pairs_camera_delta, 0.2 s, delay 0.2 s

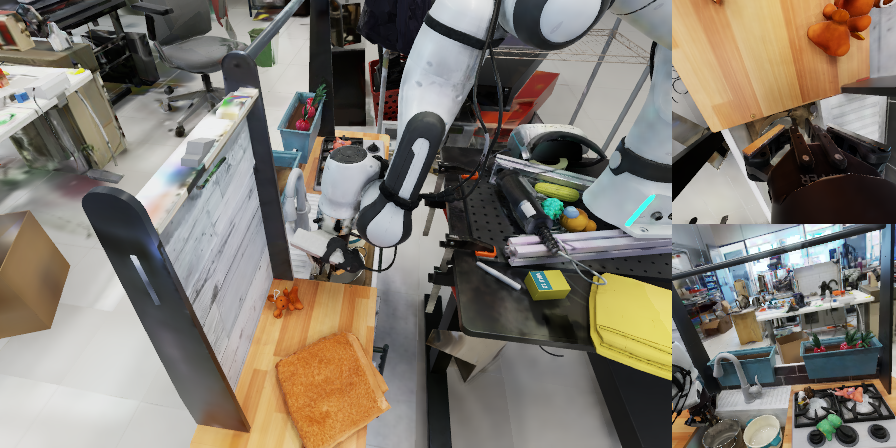R -25 122 939, -15 74 66, -91 -36 20, 19. Camera 826, 1 -73 -68

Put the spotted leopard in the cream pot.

position x=+13 y=-48 z=-38 rotation rx=-0.2 ry=+0.3 rz=+0.1 grip=-19
